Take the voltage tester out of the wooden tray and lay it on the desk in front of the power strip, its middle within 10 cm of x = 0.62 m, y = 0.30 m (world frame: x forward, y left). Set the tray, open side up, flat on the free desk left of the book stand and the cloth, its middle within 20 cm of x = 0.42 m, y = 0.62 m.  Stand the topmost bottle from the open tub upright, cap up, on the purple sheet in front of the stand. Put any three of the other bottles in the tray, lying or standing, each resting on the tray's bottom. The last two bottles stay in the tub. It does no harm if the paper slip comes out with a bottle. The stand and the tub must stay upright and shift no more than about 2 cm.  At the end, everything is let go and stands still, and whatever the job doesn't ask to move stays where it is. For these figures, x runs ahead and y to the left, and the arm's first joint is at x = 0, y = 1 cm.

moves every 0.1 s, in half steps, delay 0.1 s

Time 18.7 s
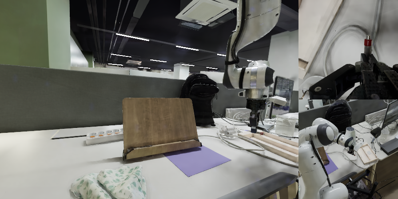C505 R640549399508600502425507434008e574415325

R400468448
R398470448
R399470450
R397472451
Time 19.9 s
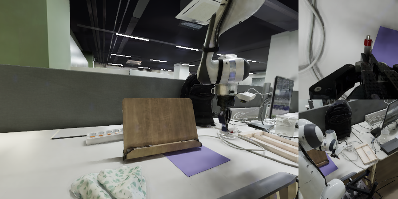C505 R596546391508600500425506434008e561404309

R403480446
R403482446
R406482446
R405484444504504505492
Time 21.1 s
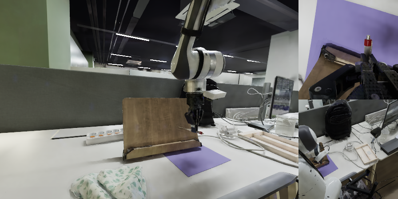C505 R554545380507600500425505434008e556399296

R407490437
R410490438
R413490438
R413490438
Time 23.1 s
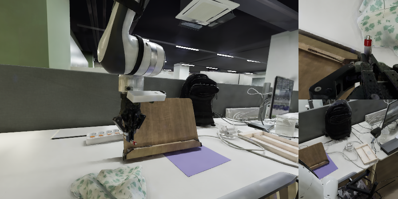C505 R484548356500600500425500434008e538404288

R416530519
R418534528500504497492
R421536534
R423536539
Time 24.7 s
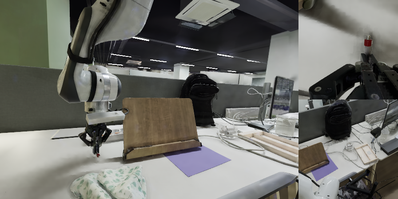C505 R448570370498600499425499434008e514434301

R498510507
R501508504503504500492
R507506502502504499492
R510504499502504496492
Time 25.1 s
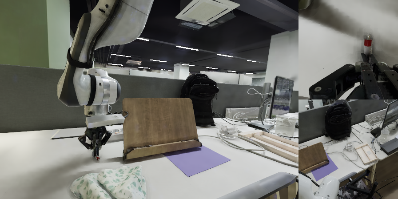C505 R448573370499600499425498434008e513436302

R510502499
R508498501
R508498501
R508498501
R508498501
R508498501
R508498501
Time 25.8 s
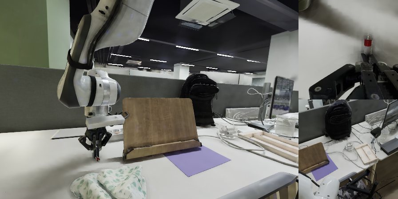C505 R448573370499600499425498434008e513436302

R508498501
R508498501
R508498501
R507498499
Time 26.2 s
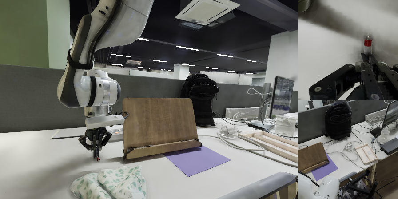C505 R448573370499600499424499435008e513436302

R507498499
R506498498
R506498498
R506498498
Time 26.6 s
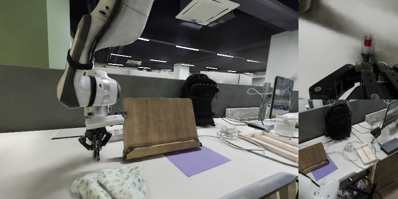C505 R449573370500600500424500435008e513436302

R504498499
R504498499
R503498497
hold
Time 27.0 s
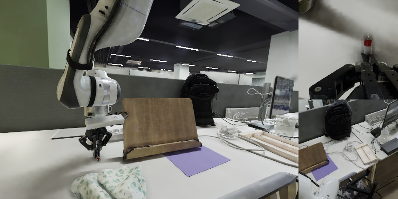C505 R449573370501600500424500435008e513436301

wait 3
R502498499498500501528
R500498497498500501528
R499498498498500501527
R494496500498500501518
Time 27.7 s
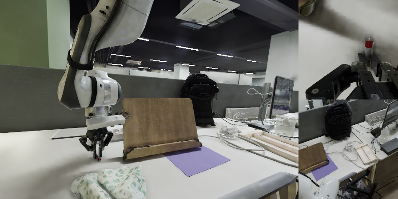C505 R450574370501600500424501435023e513436301

R492496499498500501509
R490494501
R490494501
R490496501
R492496499
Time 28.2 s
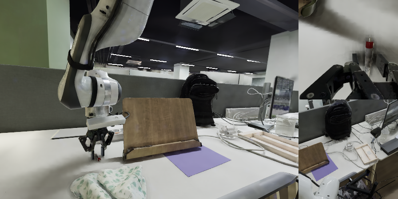C505 R450573370501600500424501435037e513436301

R493498501
R496500501
hold
R506478495497500497500
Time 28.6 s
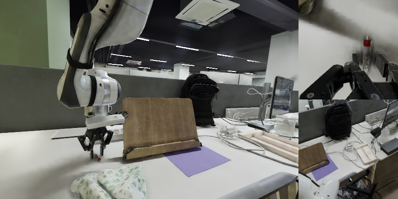C505 R449573370501600500424500435037e513435301

R515456490495500494500
R522434489496500495500
R526420491
R555418482504512499500
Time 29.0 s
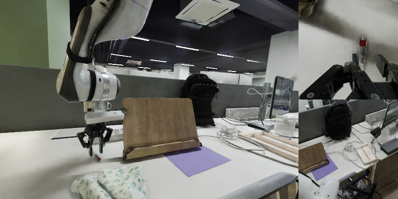C505 R449569368501600497424499435037e514434301

R585422467509524498500
R607436453510530497500
R613446445511528498500
R608456445511526498500
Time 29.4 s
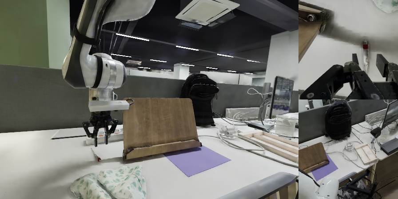C505 R456558366501600498418500443037e520422296

R608460447510526499500
R609462452510526499500
R607462459510526499500
R610462466510526499500
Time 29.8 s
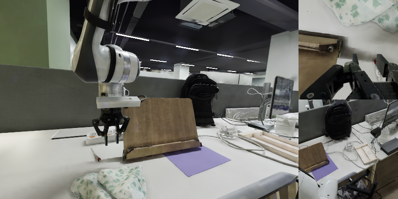C505 R470553359502600500411502455037e527412290

R610464472510526499500
R607466477508526501500
R606468486508526501500
R607470493510526502500
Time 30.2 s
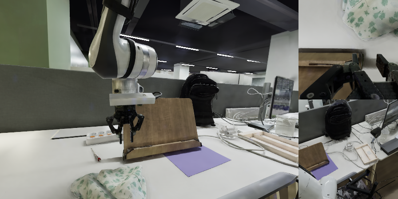C505 R484549357504600502406505467037e535405287

R604474498510526502500
R602478505510526502500
R597482512508526503500
R594484517508524503500
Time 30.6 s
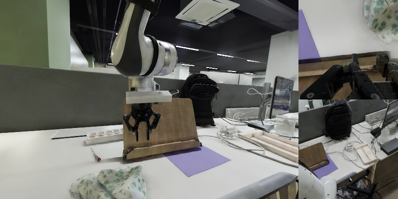C505 R500547358506600504402507481037e543401286

R592484524508524503500
R592486527508524503500
R588486530508524503500
R591488533508524503500
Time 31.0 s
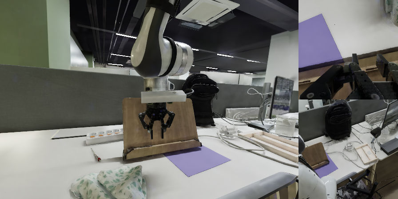C505 R512546361507600505401508492037e548398286

R592488534508524503500
R591488533508524503500
R590488534508524503500
R590488534508524503500
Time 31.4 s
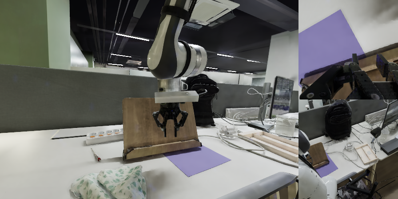C505 R527546366509599506401509506037e552397288

R587488534508522503500
R588488535510524502500
R588488538511524504500
R586488539511524504500
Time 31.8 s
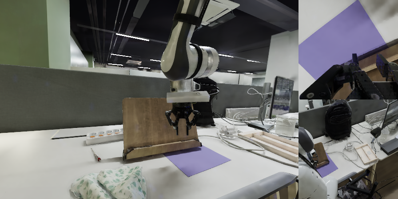C505 R541545371511599506402510519037e555397290

R588488541510524502500
R587488544510524502500
R586490545510524502500
R587492552510524502500
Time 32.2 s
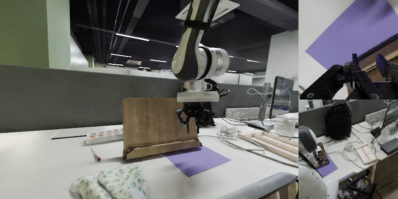C505 R554544376512599507405509531037e558397292

R588492556508524501500
R587494562510522499500
R587496568510522497500
R587498571509522495500
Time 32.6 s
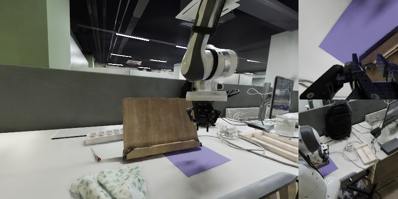C505 R567543381511599508411507544037e560397294

R585500572509520495500
R585502575509520495500
R588502575506520495500
R585502575506520495500
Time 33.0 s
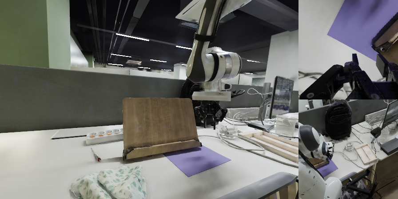C505 R578543389513599509417506556037e559399299

R586502576506520495500
R585504577505520496500
R583504576503520495500
R582504577503520495500
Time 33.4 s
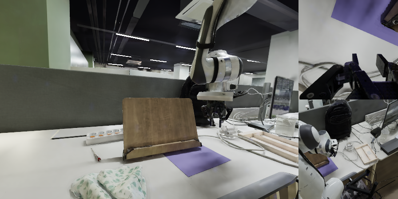C505 R591542397515598510425505566037e558403306

R582506580503520495500
R579506580505520496500
R579508583505522496500
R580508584503522497500
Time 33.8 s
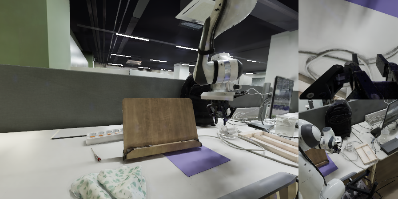C505 R602542406517598510433504574037e558407313

R579508583503522497500
R580510584505524496500
R578510586505524496500
R577512584505524496500
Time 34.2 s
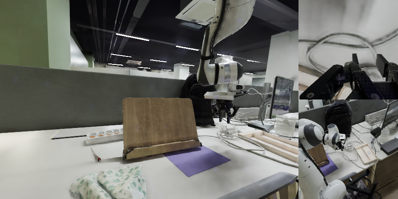C505 R613542415518598509442503581037e560413320

R578512586505524496500
R580512587505526496500
R578512586505526496500
R577512587505524496500
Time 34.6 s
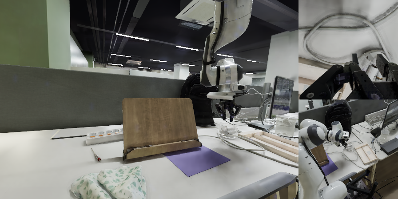C505 R624541424520598508453502588037e563420328

R576514585505524496500
R570514582505522496500
R554516569503516497500
R546516563503514497500
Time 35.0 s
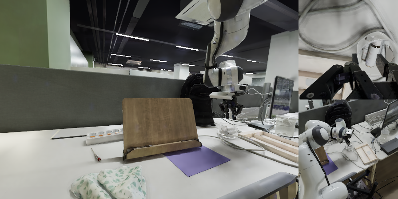C505 R635541433522597507464502593037e567428334

R538514557503512497500
R533512551503510497500
R529512546504508499500
R524512540503508500500
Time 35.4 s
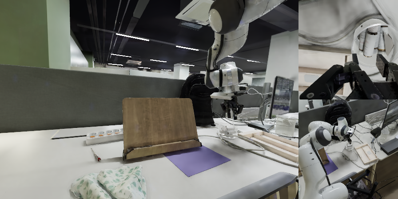C505 R641542438524597506470501595037e570433338

R520512536503506500500
R517510533
R515510532503504500500
R515512532503504500500
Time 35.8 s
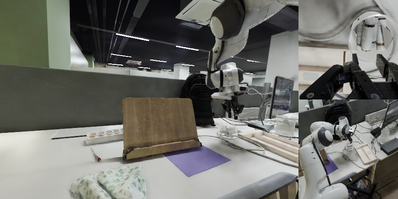C505 R644542441524597506473501596037e572436340

R513512531503504500500
R509512526
R505512522
R503512519
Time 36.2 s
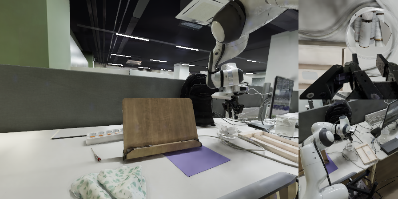C505 R645542443524597506475501597037e574438341

R499512517
R500512516
R500510513
R502508509
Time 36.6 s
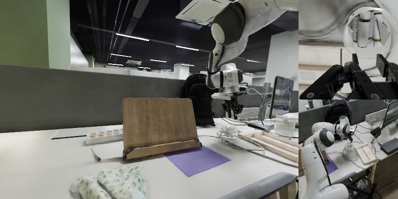C505 R645542444524597506475500597037e574440342

R502504506
hold
hold
R499496498
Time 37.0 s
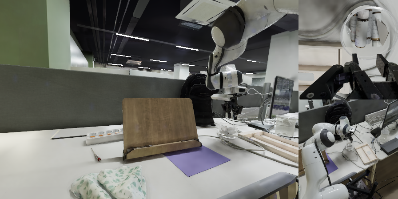C505 R646544445524597507475500597037e575441342

R497496497
R497498497
R497498497
R497498497
R497498497
R497498497
R497498497
R496506501505502490500
R495514504510502481500
R491524502511502472500
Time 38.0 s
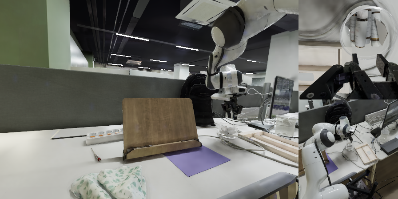C505 R645543446525597507475499597037e574442342

R492532494510500465500
R498536489507500459500
R503532485508500457500
R508528485508500457500
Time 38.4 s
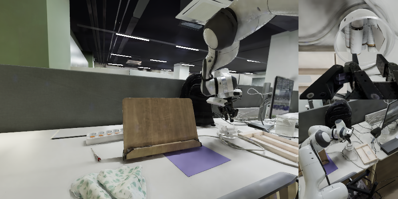C505 R642549447535593512477497597037e567444342

R511524488508500457500
R513522491506498464500
R516522494505498472500
R519520497503496479500
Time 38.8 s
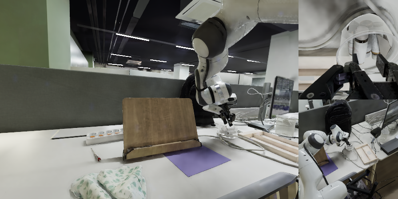C505 R640555445548587513478497597037e558450343

R521516500503496485500
R523510502501496486500
R518502506502496487500
R516500507504496489500
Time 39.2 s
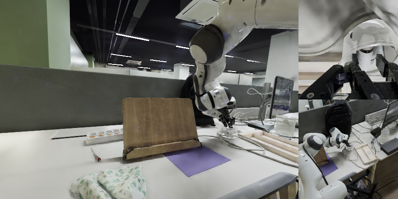C505 R641559444551585513478498598037e556454343

R513502510502496490500
R513502510502494490500
R510502505498494491500
R507500499496494493500
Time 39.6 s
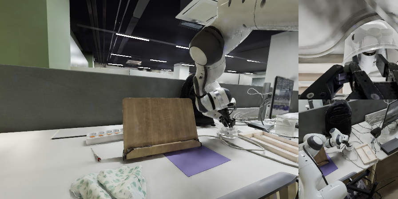C505 R641561443552585513478498598037e556455343

R506498500496494493500
R505496503498494494500
R505496503498494494500
R505496503498494494500
R505496503498494494500
R505496503498494494464
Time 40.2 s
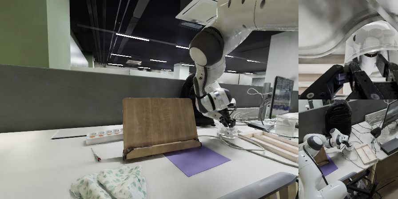C505 R641561443552585513478499598037e556455343

R505496503498496494464
R504496505499496496467
R503496503500498497476
R503498503500498497478
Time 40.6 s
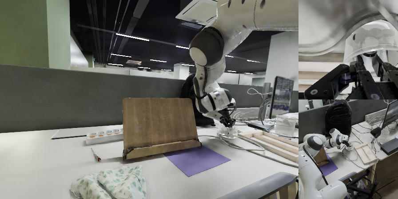C505 R642561443553584513476500597023e556455343

R503498503502500499478
R503498503502500499478
R503498503
R501496502
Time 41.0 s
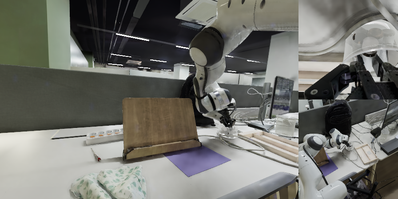C505 R642561443553584513476500597023e556455343

hold
hold
hold
hold
hold
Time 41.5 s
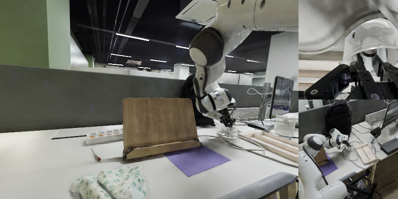C505 R642561444554583513476500597023e555455343

hold
R497464490496500501490
R493426480491500502490
R477408470493502511490
R459406459493502522490
R438430440493502535490
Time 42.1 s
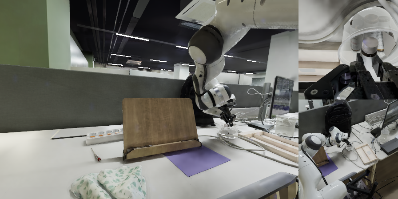C505 R642553445555582513476500597023e554452342

R425452425491500545490
R412474412489500552490
R398490408488498557490
R391492409490498559490
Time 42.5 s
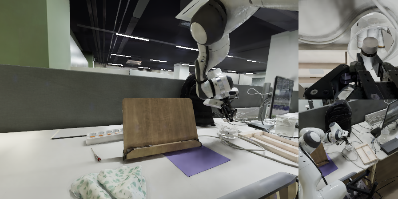C505 R636545438544589510479500598023e555439338

R389490411491496560490
R390486412491496560490
R392482414492496562490
R393480415494498561490
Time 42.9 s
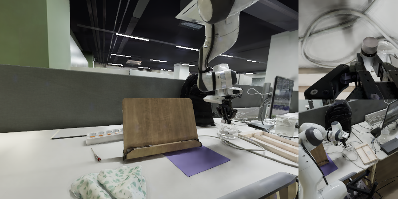C505 R625546427523597504481500598023e559428333

R392480416494498561490
R393480418495498559490
R391480419495496559490
R394482419497496558490
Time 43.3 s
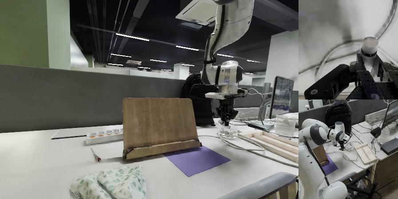C505 R614547417499600499483500598023e565419328

R395482421496498556490
R397482423497498555490
R398482424497498555490
R399484426499500554490
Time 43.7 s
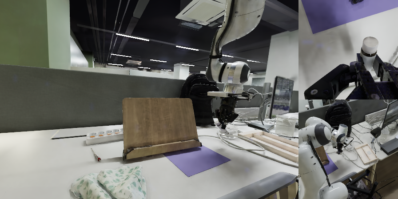C505 R602548406476597495483501599023e570415325

R401484427499500554490
R402486429499500554490
R402486429499500554490
R405486432500502552490
